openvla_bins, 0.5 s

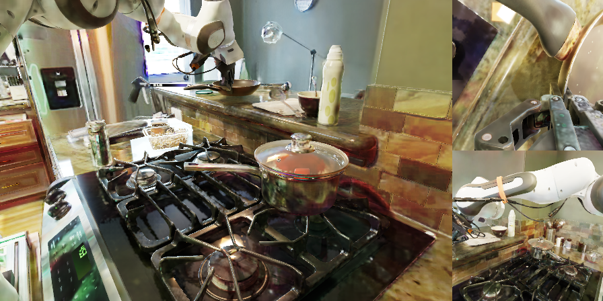R 16 -232 1056, 16 62 77, 27 -78 57, 5. Camera 377, -2 -93 -36

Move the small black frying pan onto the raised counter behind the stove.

129 136 133 128 128 128 0
